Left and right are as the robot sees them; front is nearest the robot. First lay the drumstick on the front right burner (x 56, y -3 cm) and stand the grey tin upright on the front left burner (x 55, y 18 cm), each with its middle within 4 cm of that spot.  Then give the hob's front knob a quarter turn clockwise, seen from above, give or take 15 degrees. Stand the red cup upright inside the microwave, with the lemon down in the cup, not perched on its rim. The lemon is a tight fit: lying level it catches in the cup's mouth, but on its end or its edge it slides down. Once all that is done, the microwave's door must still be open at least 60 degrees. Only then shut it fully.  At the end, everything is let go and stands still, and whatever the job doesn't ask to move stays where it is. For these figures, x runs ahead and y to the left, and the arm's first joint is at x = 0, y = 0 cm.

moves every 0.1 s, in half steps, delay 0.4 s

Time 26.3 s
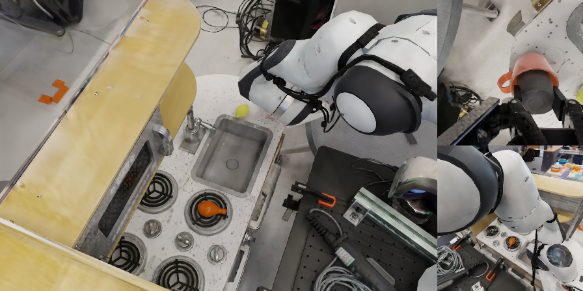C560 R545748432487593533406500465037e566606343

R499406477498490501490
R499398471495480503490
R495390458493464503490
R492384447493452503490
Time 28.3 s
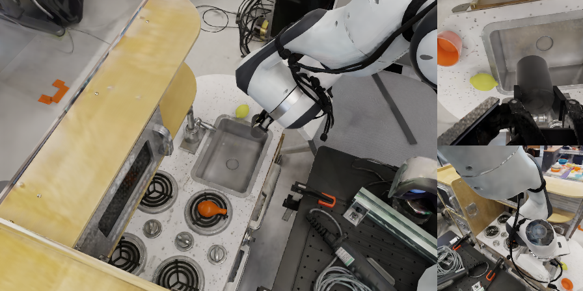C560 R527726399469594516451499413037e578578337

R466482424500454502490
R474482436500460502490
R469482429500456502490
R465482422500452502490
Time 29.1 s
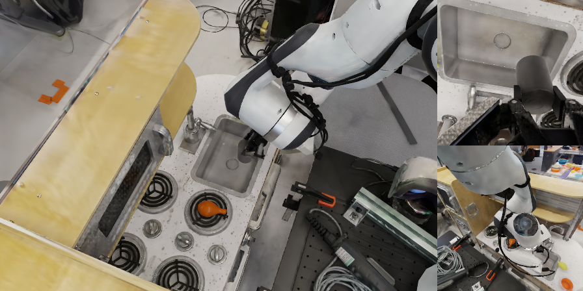C560 R517728380466594505486500401037e578576335

R468482425498456501490
R467484420500452502490
R473482432500458502490
R470484425498456501490
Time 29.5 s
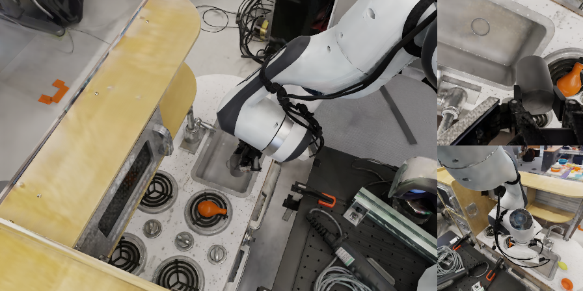C560 R511728369465594498505500400037e576576333

R465484420498452501490
R473484432498458501490
R472484428498456501490
R471486423498452500490
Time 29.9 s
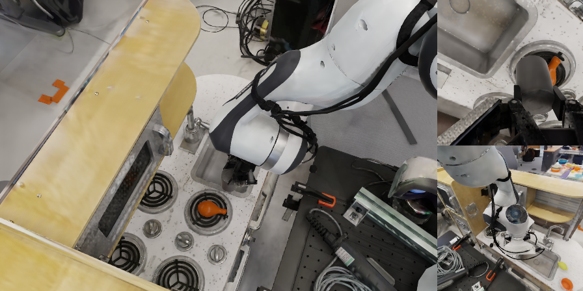C560 R506729359466594492524500403037e573576330

R478486435498458500490
R475488431500456500490
R472488426500454500490
R478488437498458500490
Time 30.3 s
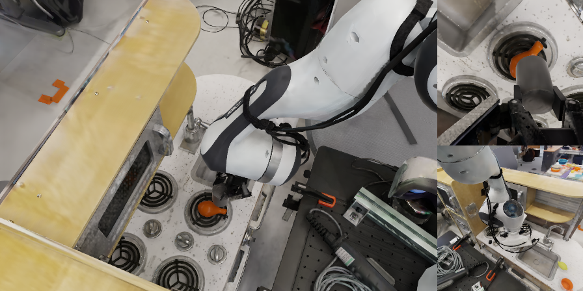C560 R500729349468593485542500409037e570575327

R472490434499456498490
R469492431499452498490
R472492444498460500490
R467494439498458500490
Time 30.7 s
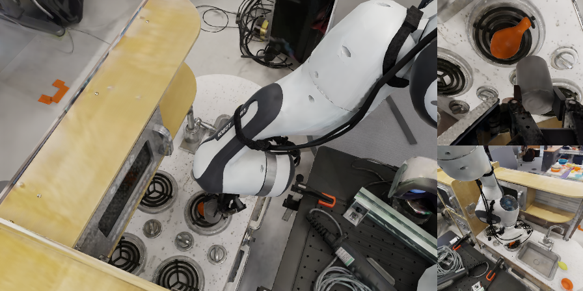C560 R495729338471593479559500419037e567575324

R464496434498454500490
R470500446499460498490
R467504441500456498490
R464510434500454498490
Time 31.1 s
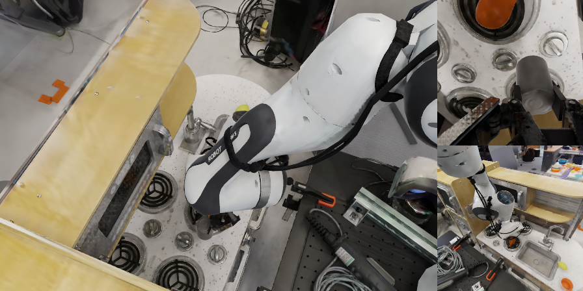C560 R490729327476593474573500432037e564576320

R470510446499460498490
R466522445499458498490
R465534447499456498490
R472534463499464498490
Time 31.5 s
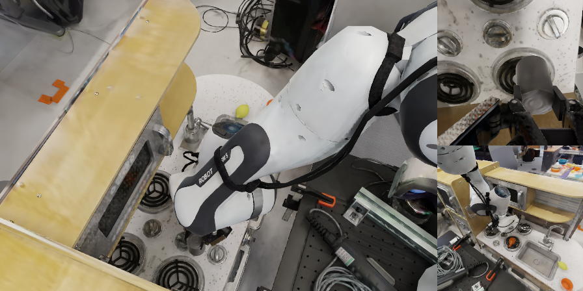C560 R485728317481593470585500447037e561576316

R474544469500474498490
R478548480500484498490
R481548485500488498490
R485536494500492498490
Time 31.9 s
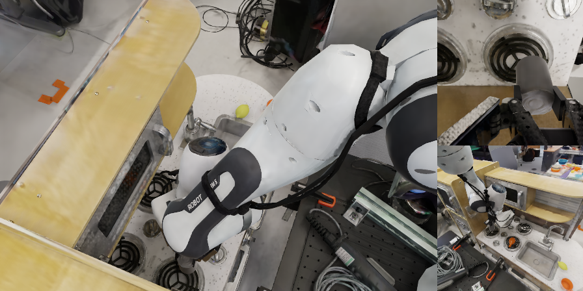C560 R480730307486593466593500463037e557579312

R487534501500492498490
R488530506502494499490
R490528506502494499490
R490526506502492499490
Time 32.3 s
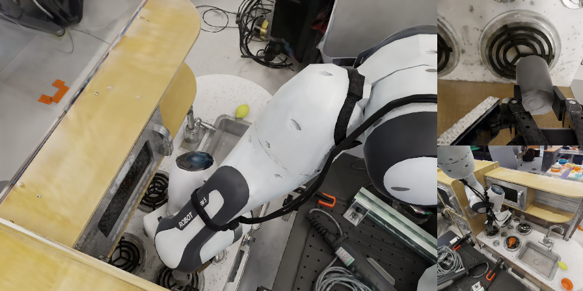C560 R477736302489593465595500469037e553584311

R491526504504492499490
R490526506504494499490
R491526504504494499490e490524506
R492522506504494499490
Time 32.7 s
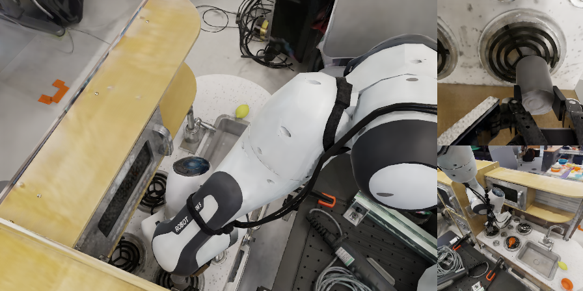C560 R476740301489593464595499469037e551588312

R494516507
R494510507
R494506507
R494502507
